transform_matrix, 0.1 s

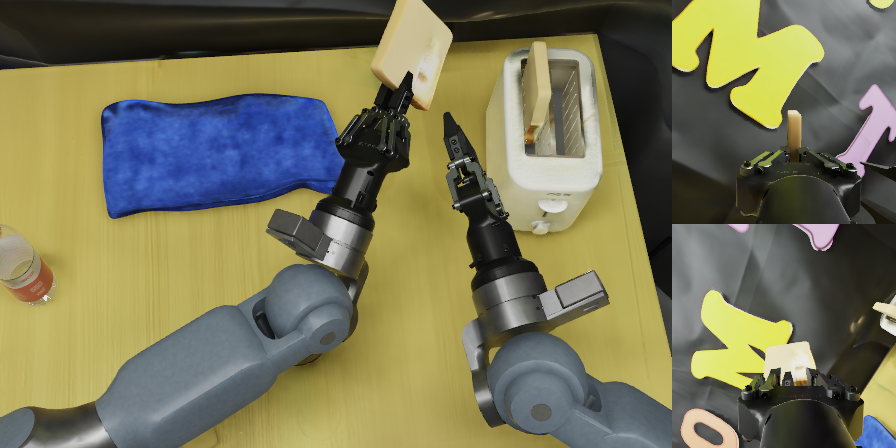R 553 -133 348, 99 16 -3, 4 -41 -91, 35. L 637 -88 336, 86 -44 24, -50 -69 52, 10. Camera 116 29 1195, 37 -3 -93, -7 -100 0
right matrix: 0.159 0.036 0.987 0.553 -0.899 -0.407 0.160 -0.133 0.407 -0.913 -0.032 0.348; gripper: 0.035
left matrix: 0.062 -0.500 0.864 0.637 0.573 -0.691 -0.441 -0.088 0.817 0.523 0.244 0.336; gripper: 0.010

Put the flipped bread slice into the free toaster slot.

right matrix: 0.160 0.038 0.986 0.553 -0.897 -0.412 0.161 -0.133 0.413 -0.910 -0.032 0.348; gripper: 0.036
left matrix: -0.135 -0.495 0.859 0.636 0.263 -0.853 -0.450 -0.090 0.955 0.165 0.245 0.335; gripper: 0.008
